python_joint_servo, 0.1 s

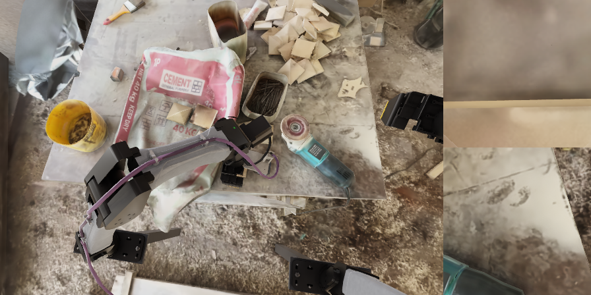R joints -11 87 99 -73 0 2, 344 -376 290, 47 -9 -88, -22 -98 -1, 93. L joints -49 130 98 -54 4 45, 280 -34 13, -2 -9 -100, -100 8 1, 92. Camera 110 -46 716, 30 10 -95, 14 -99 -6
right.servo_j([-0.191, 1.526, 1.726, -1.272, 0.006, 0.033])
right.gripper.move(0.093)
left.servo_j([-0.860, 2.272, 1.707, -0.950, 0.076, 0.787])
left.gripper.move(0.092)

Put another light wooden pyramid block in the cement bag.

left.servo_j([-0.858, 2.277, 1.690, -0.930, 0.076, 0.782])
left.gripper.move(0.093)
